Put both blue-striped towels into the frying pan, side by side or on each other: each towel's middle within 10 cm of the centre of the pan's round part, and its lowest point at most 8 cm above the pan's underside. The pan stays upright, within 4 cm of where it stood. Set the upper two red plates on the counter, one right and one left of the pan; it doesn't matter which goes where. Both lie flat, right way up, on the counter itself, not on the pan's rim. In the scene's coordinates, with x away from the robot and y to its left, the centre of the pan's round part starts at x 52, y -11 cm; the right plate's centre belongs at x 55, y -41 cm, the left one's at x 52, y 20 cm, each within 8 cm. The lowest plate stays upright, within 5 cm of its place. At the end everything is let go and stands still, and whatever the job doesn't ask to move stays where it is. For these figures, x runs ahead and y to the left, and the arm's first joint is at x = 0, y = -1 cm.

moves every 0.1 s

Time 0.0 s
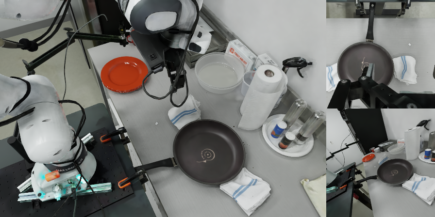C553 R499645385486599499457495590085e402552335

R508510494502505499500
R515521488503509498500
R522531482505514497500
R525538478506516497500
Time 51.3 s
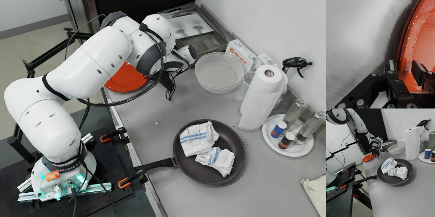C553 R473755492435573520430432522028e475622405

hold
hold
hold
R501498500
R501498500
R500498500
R499498500
R498498500
R498499499
R499499499
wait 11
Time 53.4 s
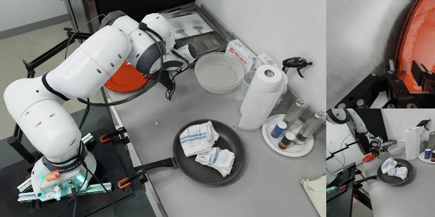C553 R473754492435573520430432522028e474621405

R499500500500500501472
R499500500500500501472
R500500500500500501473
R500500500500500500483
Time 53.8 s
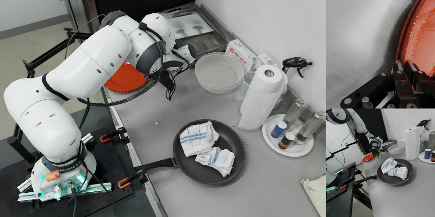C553 R473754492435573520430432522007e474621405

R499499500500500501493
R499500501500500500493
R499500501500500500493
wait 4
R498489501501500505493
R498479501503500509493
R499467502505500513493
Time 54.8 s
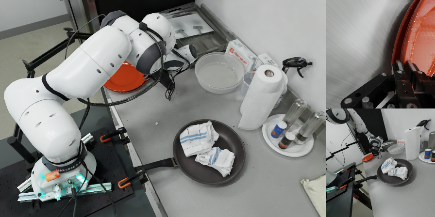C553 R472752491432571519433429521006e475621404

R502457503506501516494
R505448504507502517495
R508442505508502516500
R510438504508502515500
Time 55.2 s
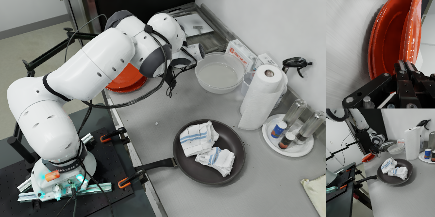C553 R472738490422559521445419519001e479618399

R511435504508502515500
R509441504507502514500
R508446505507502513500
R506463506505503509499
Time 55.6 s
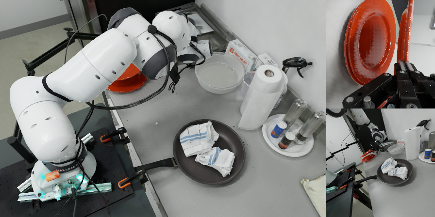C553 R474723489416548523454412515001e482614395

R504477507504503506499
R502487507503503504499
R500491507503503503499
R501491507503503503499
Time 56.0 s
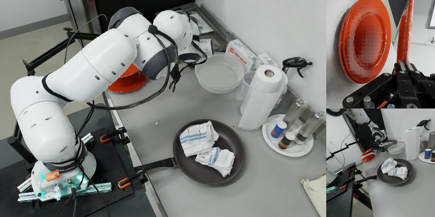C553 R475720489415547524456412514001e482613394

R501492507503503503499
R502493505502502503499
R502495503502501502499
R502498501
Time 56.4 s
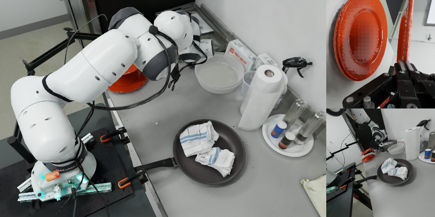C553 R475718491414544526458410514001e483613394

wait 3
R499502501
R500502501
R500502501
R500502501
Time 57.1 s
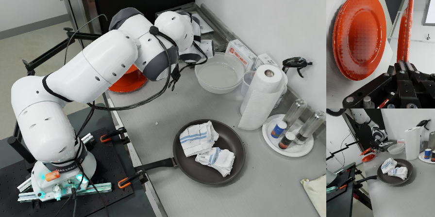C553 R475718491414544527458410513001e483613393

R500502501
hold
hold
hold
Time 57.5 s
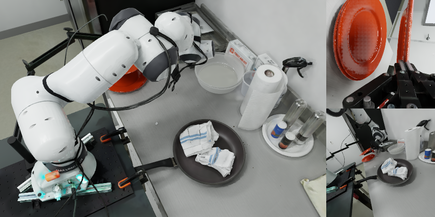C553 R475718491414543527458410513001e483614393

hold
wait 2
R504497492500505500499
R507495484499510500499
R513491471499517499499
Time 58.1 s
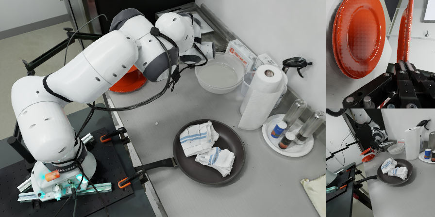C553 R476718491415542531461409514001e484612392

R517487458499523498499
R512486460499518498499
R510483454498519498499
R508483452497521497499
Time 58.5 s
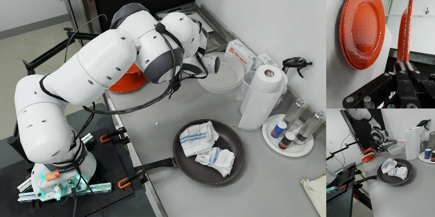C553 R483716483422540548466408521001e486603383

R503487461497517496499
R504486456497518496499
R506485453496520497499
R503487460496516497499
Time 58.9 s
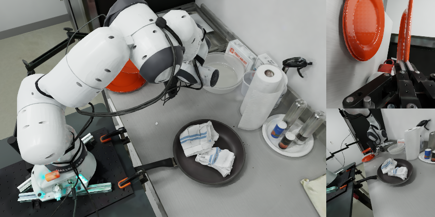C553 R487712474432540562471408527001e486593374

R505486455496518497499
R508485452496520497499
R505488460496516496499
R506487455496518497499
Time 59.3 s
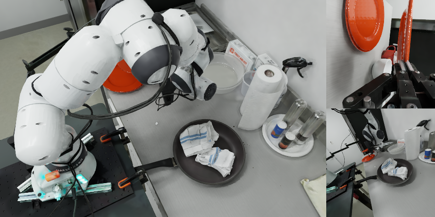C553 R491709465445540573477408532001e484585366

R507486452496520497499
R504489460496516497500
R505488455495517497499
R507488452495520497499
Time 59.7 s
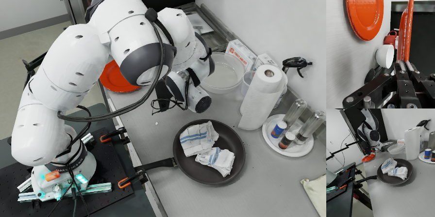C553 R495706456459539582483408536001e480578360

R504489459495516497499
R505489454495517498499
R507490450495518498499
R505491456495516498499
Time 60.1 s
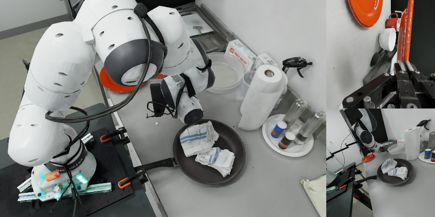C553 R500704447475540588490408538001e476572354

R507492451494517498499
R508492449494518499499
R507493452494516499499
R508494448494517499499
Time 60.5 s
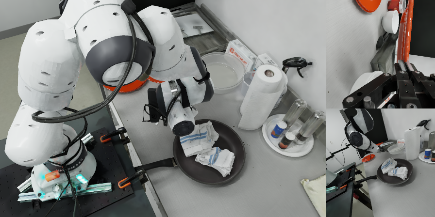C553 R505702436491541591498409541001e471568350

R509494446495517499499
R509494448495517499499
R509494446496517499499
R510493446496518500499
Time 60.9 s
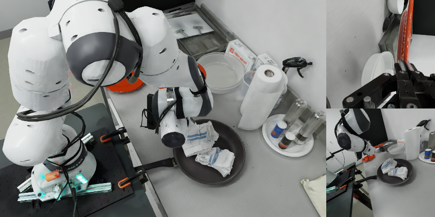C553 R511702424507544590505410543001e467564347

R509493447497517500499
R510492447497517500499
R510492446497518500499
R509492448497518500499
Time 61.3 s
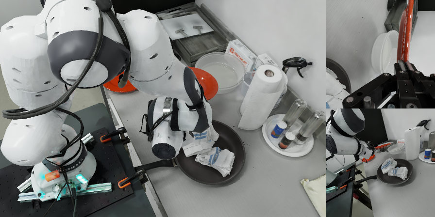C553 R517702410523545586514411543001e463562344

R509492448497518500499
R509492448498518500499
R508492449498517500499
R508492448498518500499
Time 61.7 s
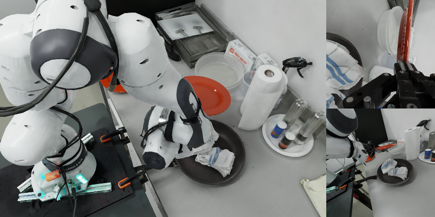C553 R524701397538547580522412541001e460560342

R509493448497518500499
R508493449497518500499
R508494449497518501499
R508496448497517501499
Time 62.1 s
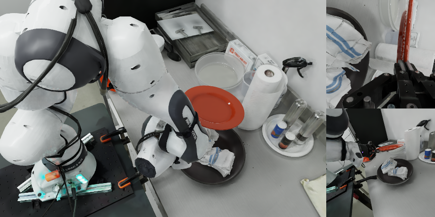C553 R530700384552547571529412537001e458559340

R508498447496518502499
R502499460496513502499
R503501461496512503499
R505502459496512504499
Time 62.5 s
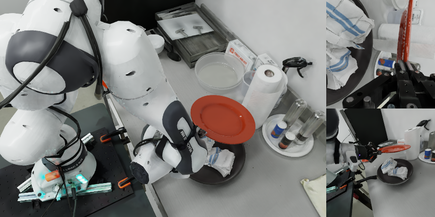C553 R535700373562548563535412533001e457559338

R509504452495515504499
R507503459496512504499
R508506459496512505499
R510509458496513506499
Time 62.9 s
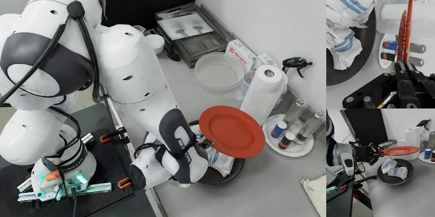C553 R540701362568550554539413530001e457559336

R513512454496515507499
R509512463497512507499
R509515462498511508499
R511517460498512509499
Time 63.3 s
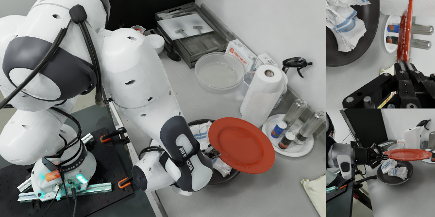C553 R546702352573553544545415528001e459560335

R514519455498513509499
R510517463498511508499
R511518462498511508499
R511520461498512509499
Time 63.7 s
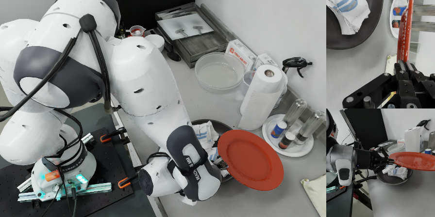C553 R552705342575556536551417524001e463562333

R514521456498513510499
R510518464498511509499
R511518463498511509499
R511519461498512509499
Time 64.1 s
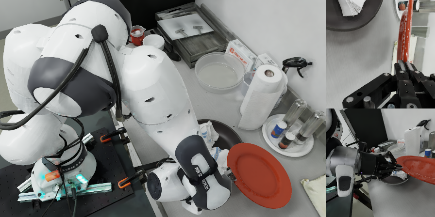C553 R558709332575560527557420519001e467566331

R514520457498513509499
R509518465498511508499
R509521465498511509499
R510524465498511510499
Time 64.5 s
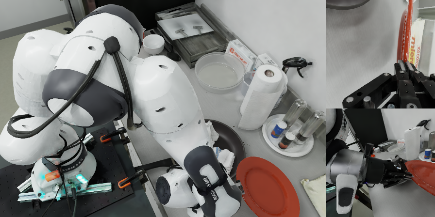C553 R564713322575563518561422514001e472570330

R511526462498512510499
R507536469498510509499
R501545478498507508499
R495541487499504507499
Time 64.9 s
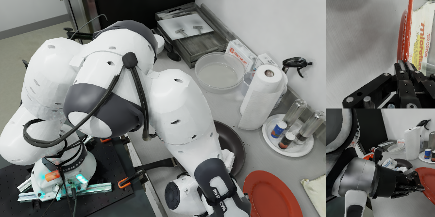C553 R568721314574566512565425509001e478576328

R490542492498502506499
R489540494498501505499
R488538494498501503499
R487537494498500503499
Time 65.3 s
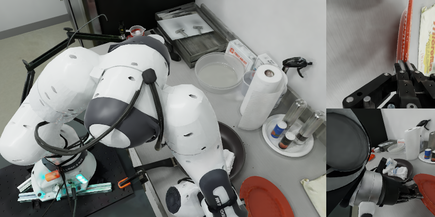C553 R567732314573568511567427508001e484583327

R486537494498500502499
R486536494498500502499
R484535494497500503499
R482536495497500505499
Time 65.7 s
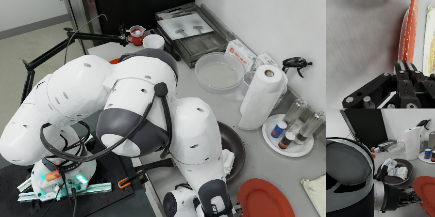C553 R567739313575566511565425507001e487589326

R481536496497500505499
R481536497497499506499
R481535497497499506499
R481534497498499506498
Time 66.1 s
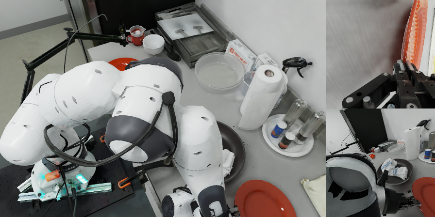C553 R566746313575566510565425507003e490594326

R480534498498499506498
R480533498498499506498
R481528498497499506497
R482522498497499506497
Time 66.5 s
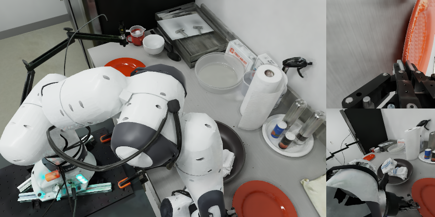C553 R565751312575566511565425507003e492598325

R483517499497499506497
R484513499498499506517
R484512499498499506517
R484512499498499506516
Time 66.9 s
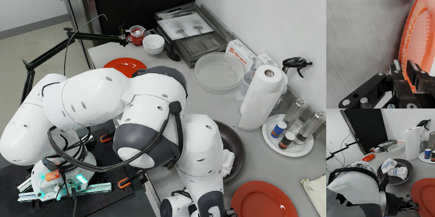C553 R563753312574567510566426508017e492599326

R486509499498500505507
R491504499498500503500
R495500499
R497499499
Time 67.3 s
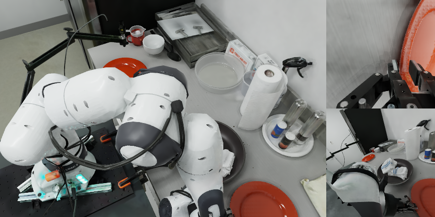C553 R561755312571569510569428510020e493600327

R498498499
R499498499
R499498500
R499498500
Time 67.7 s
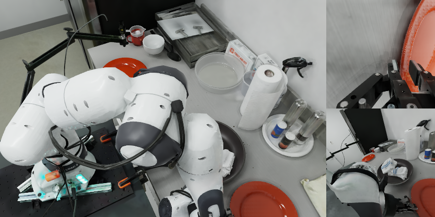C553 R561755312571570509569428510020e493600327

R495497500
R492496500
R490495499
R493494499
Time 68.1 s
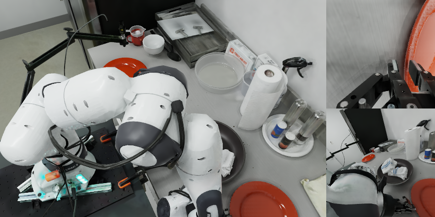C553 R558756312570571509570429510020e493600327

R494492499
R494491500
R493491500
R494491500
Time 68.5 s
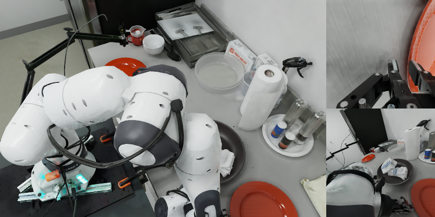C553 R556756311570571509571430510020e492599326

R497491500
R500491500501500497500
R502492501501500497500
R502492501501500497500
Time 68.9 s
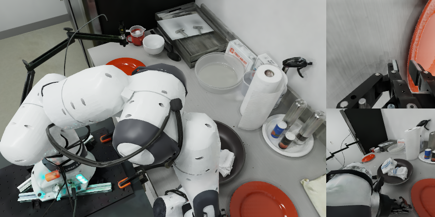C553 R555755311570571509570429510020e492598326

R501494500
R500496500
R500498499
hold
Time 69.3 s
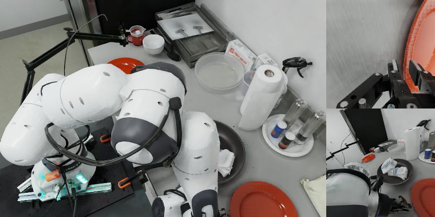C553 R555754311571570509569428509020e492597326

hold
hold
hold
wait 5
R501486501
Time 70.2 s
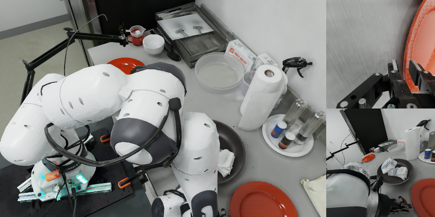C553 R555753311571569509569428509020e491596326

R501472501
R501453501
R499439501
R494431509501497502500
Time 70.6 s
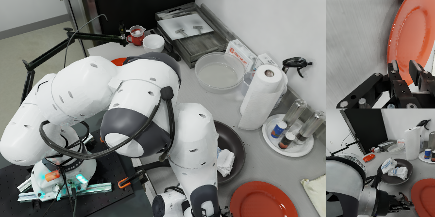C553 R557743311573568509567427511020e487589327

R491428518502495503500
R486440531502492503500
R482454540502490504500
R480467546501489504500
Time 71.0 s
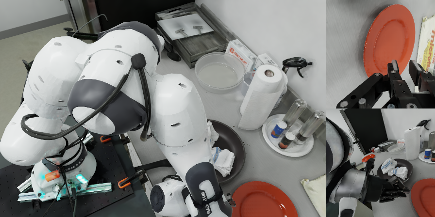C553 R556726318572568515566427517020e478576330

R483480536501492504500
R484484537501492504505
R484484538501490504505
R484483542501488504500
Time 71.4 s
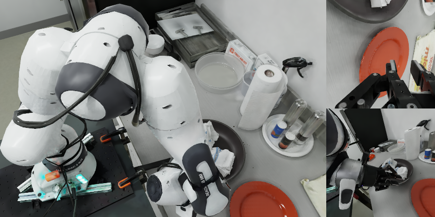C553 R552721329569569523564427524025e473570334

R487485534501491504500
R487484535500491504500
R486483537500490504500
R484482543500488504500
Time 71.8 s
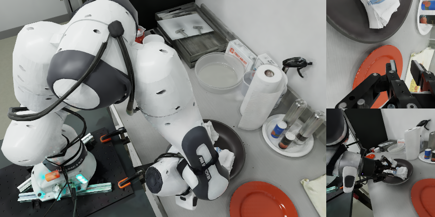C553 R548717340565569530562428532025e470567337

R487485534500490504500
R486485535500489504500
R484486536500488504500
R482486541500486504500
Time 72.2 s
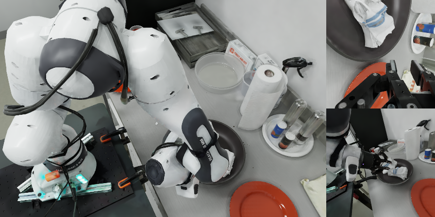C553 R545714351560570539557428540025e466564340

R486489532500490504500
R485489533500489504500
R484489535499487504500
R484490536499486504500
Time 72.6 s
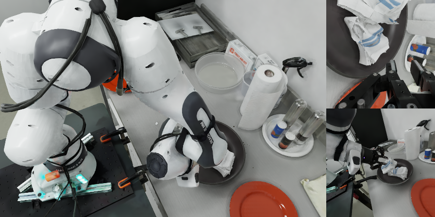C553 R540712362553570547551429548025e463562342

R482491540499484503500
R481492542499482503500
R483494535499485503500
R483494537500484503500
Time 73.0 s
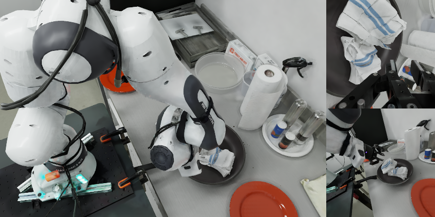C553 R535710374543571555541430558025e461560345

R482494539500482503500
R485495534500485503500
R485494537501484503500
R483494540501482503500
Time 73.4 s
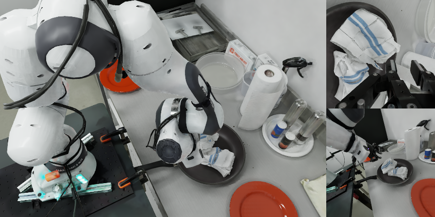C553 R530710384532572562530430565025e460560347

R486494534501485502500
R485495536500485502500
R484496539500483502500
R487496535500485503500
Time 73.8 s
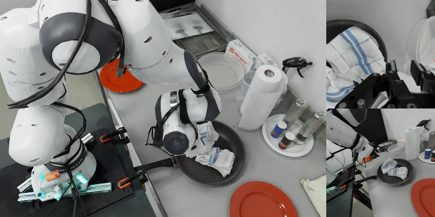C553 R524709394520572567517430570025e460560350

R487498538500484503500
R487500541500483502500
R490502537500485502500
R489506540499485503500
